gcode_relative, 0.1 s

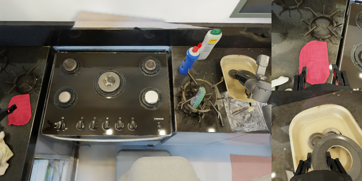R 558 -500 102, 66 -18 -73, -26 -96 0, 33. L 355 693 144, 63 23 -74, 34 -94 0, 60. Camera 119 70 982, 37 0 -93, 1 -100 0

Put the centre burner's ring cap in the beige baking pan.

T1 G91 G1 X1.1 Y-0.2 Z-4.2 A0.0 B-0.1 C0.0 S0.0
T2 G91 G1 X0.0 Y0.0 Z0.0 A0.0 B0.0 C0.0 S59.8
